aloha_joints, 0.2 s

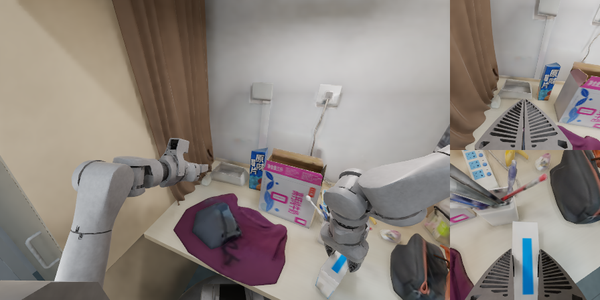R joints 36 -57 -161 -145 165 51 -58, 99 -331 90, 16 -30 -94, -80 -60 6, 50. L joints 79 10 -1 -137 -17 79 -13, 358 101 261, 79 -41 -45, -40 -91 12, 0. Base. Camera -241 24 647, 89 0 -46, 0 -100 0
[1.377, 0.170, -0.010, -2.386, -0.299, 1.386, -0.229, 0.00, 0.626, -1.003, -2.803, -2.534, 2.885, 0.889, -1.012, 0.41, 0.000, 0.000, 0.000]

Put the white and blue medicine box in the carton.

[1.377, 0.170, -0.010, -2.386, -0.299, 1.386, -0.229, 0.00, 0.634, -1.003, -2.810, -2.541, 2.878, 0.893, -1.011, 0.25, 0.000, 0.000, 0.000]
